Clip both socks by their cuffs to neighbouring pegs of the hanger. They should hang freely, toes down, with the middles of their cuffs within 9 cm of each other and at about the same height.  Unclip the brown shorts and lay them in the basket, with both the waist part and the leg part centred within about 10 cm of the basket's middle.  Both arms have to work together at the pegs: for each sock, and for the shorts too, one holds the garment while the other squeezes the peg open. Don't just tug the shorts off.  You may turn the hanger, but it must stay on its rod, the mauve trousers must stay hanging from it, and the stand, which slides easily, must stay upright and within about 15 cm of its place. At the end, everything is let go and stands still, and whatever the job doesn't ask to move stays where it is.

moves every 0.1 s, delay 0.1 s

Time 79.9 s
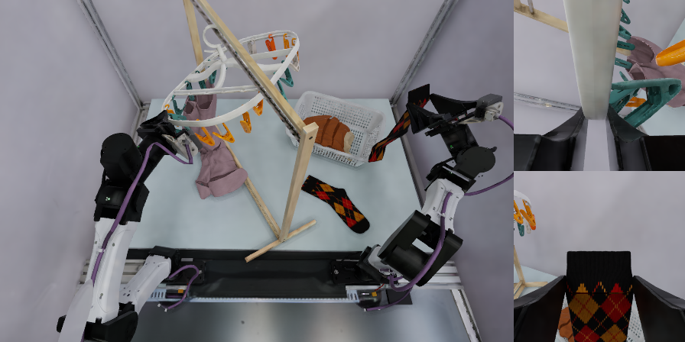C560 R602633384463461584592499540072 L441634373540503592539590480018

L484506518496516503500
L482506521496516504500
L482507522496516504500
L483507522496515504500
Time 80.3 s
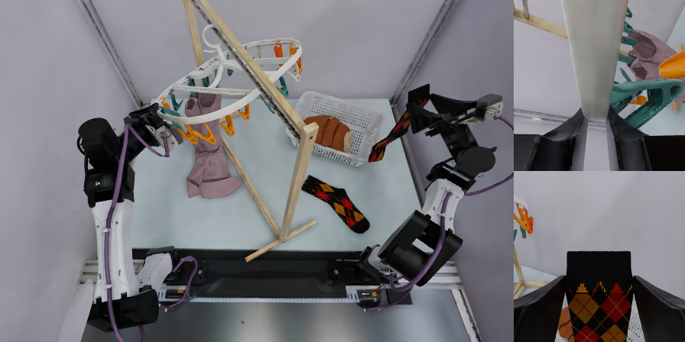C560 R602633384463461584592499540072 L434633379552506585535590473018

L483508522496515504500
L483508523496514504500
L482508524496514505500
L483510525496513505500
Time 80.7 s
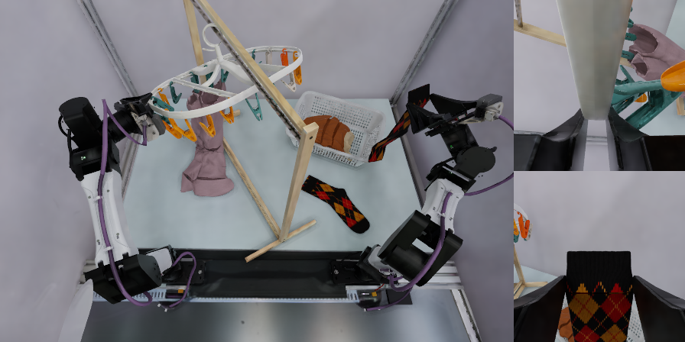C560 R602633384463461584592499540072 L429632388564510576527590466018

L483513526495512504500
L486513522496511504500
L487514521496509504500
L490515513495506502526
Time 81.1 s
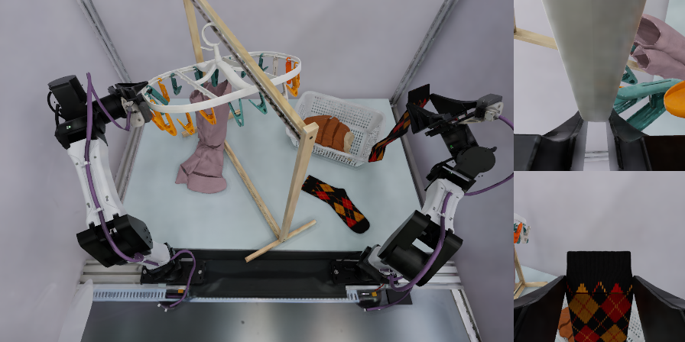C560 R602633384463461584592499540072 L425632397573514567518591462018

L493516505495502501526
L496514498496501500520
L501508495
L500505496
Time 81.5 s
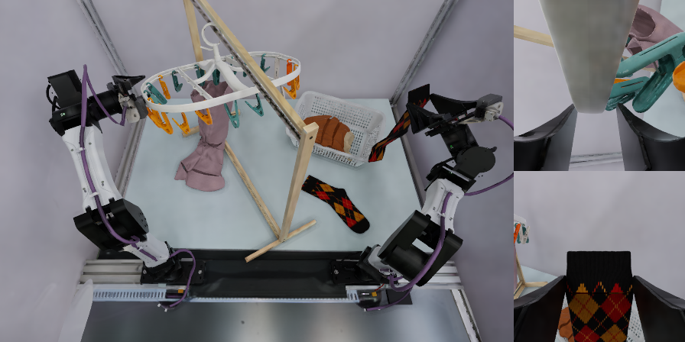C560 R602633384463461584592499540072 L423635400575517565516589458043

L500504497
L500503497
L500502498
L501501498
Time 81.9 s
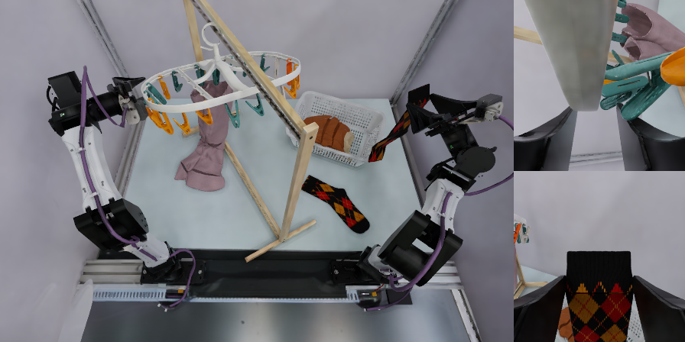C560 R602633384463461584592499540072 L422636400574518564515589458043

hold
hold
L496499495499500499500
L491499492499499500500
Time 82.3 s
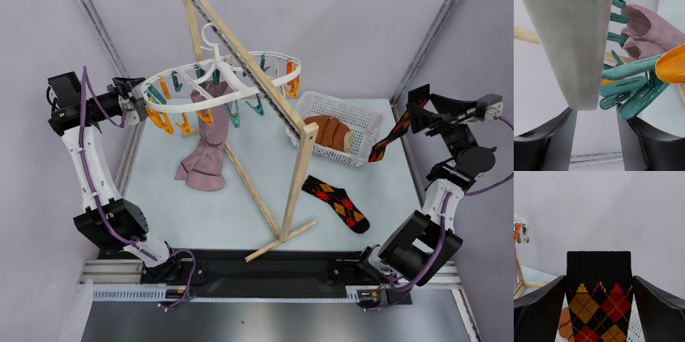C560 R602633384463461584592499540072 L422636400575517564515589458043

L488498490
L492496492
L495497494500499501500
L496500496
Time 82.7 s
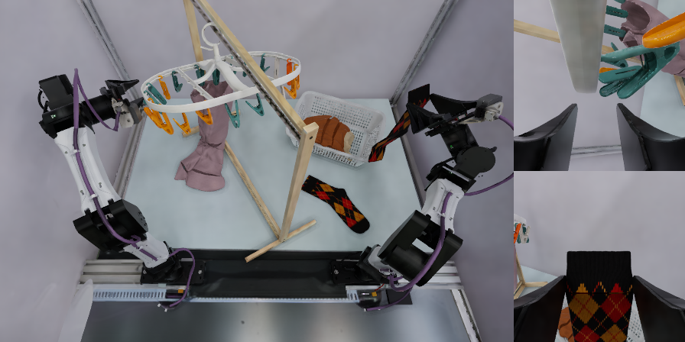C560 R602633384463461584592499540072 L419635396573518566516589458043

L494500496499498501500
L492498495499497501500
L492496495500497502500
L493495495500497502500
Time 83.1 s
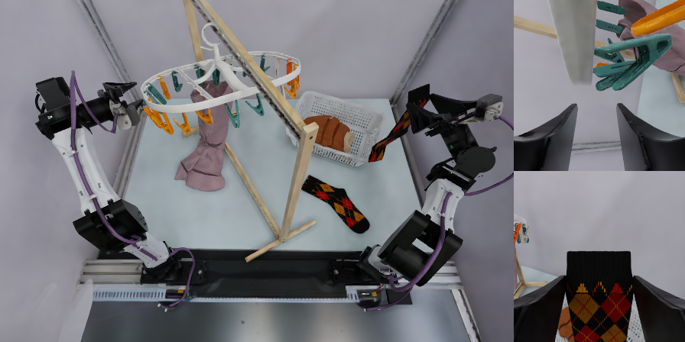C560 R602633384463461584592499540072 L417636395572519566517589457043

L496496497500498502500
L498497499
L499497500
L499497500
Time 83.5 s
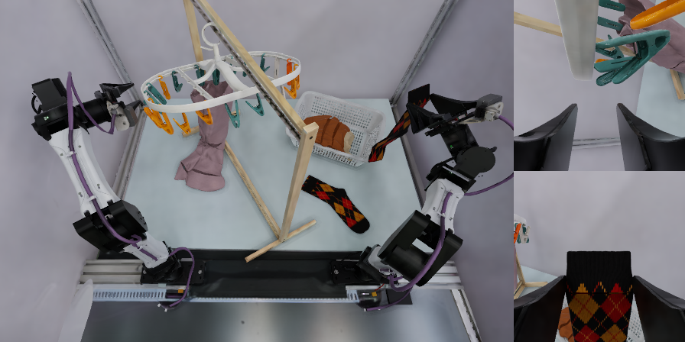C560 R602633384463461584592499540072 L416635394571519567517589457043

L499497501
L498498501
L498500502
L498502502
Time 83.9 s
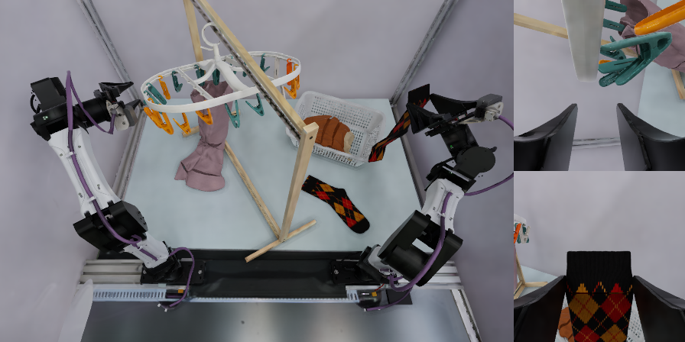C560 R602633384463461584592499540072 L416634393571519567516589458043

L498503502
L498503502
L499503502
L499503502
